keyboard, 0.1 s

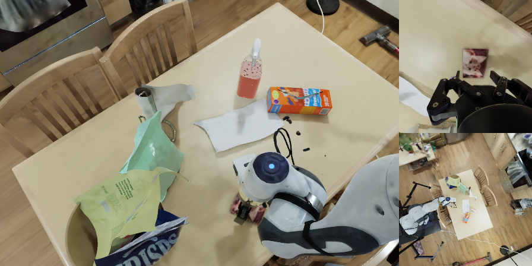R 137 885 210, -1 100 2, -44 1 -90, 88. Camera 918, 0 89 45, 100 0 0

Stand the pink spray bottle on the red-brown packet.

> d2 r8 w14 i2 e3 j1
